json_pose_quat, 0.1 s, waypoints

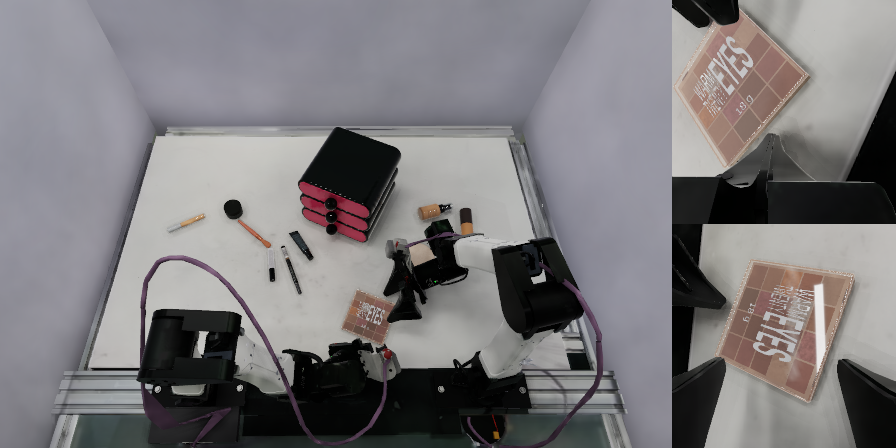R 189 -115 41, -22 88 -43, 89 0 -45, 82. L 97 -44 24, 58 -62 -53, -81 -35 -47, 0. Camera -147 7 965, 51 0 -86, 0 -100 0
{"right": {"position": [0.189, -0.115, 0.041], "rotation": [0.492, -0.676, -0.508, -0.208], "gripper": 0.082}, "left": {"position": [0.097, -0.044, 0.024], "rotation": [0.057, 0.663, -0.568, 0.484], "gripper": 0.000}}

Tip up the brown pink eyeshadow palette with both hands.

{"right": {"position": [0.190, -0.114, 0.035], "rotation": [0.497, -0.676, -0.502, -0.210]}, "left": {"position": [0.095, -0.048, 0.017], "rotation": [0.071, 0.661, -0.573, 0.479]}}
